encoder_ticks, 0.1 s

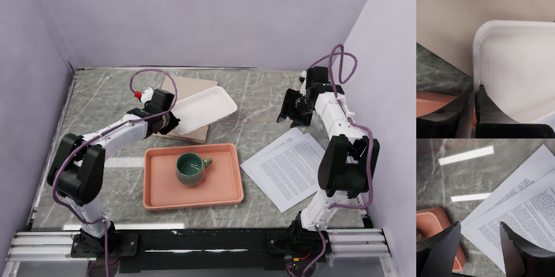R joints -5 100 82 -47 -12 12, 388 -298 145, 43 17 -89, -19 -94 -27, 53. L joints -28 100 69 -19 -14 -59, 401 107 109, 65 -7 -76, 43 -79 44, 7. Camera -190 6 966, 52 -3 -85, -2 -100 2
1989,3186,2986,1511,1911,2181,53,1730,3191,2828,1831,1892,1373,7

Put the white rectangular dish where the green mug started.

2014,3143,2921,1592,2031,2269,56,1792,3140,2764,1855,1869,1356,0
